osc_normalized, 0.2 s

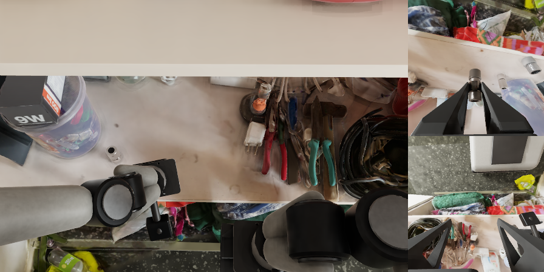R 304 -200 208, -3 -3 -100, 3 100 -3, 89. L 475 1 81, 43 8 -90, -20 98 -1, 24. Camera 250 -113 737, 44 2 -90, 1 -100 -1

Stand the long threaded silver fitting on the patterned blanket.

[0.000, 0.000, 0.000, 0.000, 0.000, 0.000, -1.00, -0.019, -0.058, -0.129, 0.000, 0.000, 0.000, 1.00]
